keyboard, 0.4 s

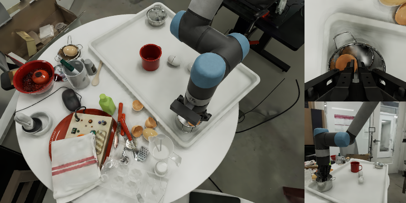R 131 681 288, 1 100 0, -78 1 62, 6. Camera 739, -1 89 45, 100 1 0

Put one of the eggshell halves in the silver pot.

> a3 r31 w1 q1 z16
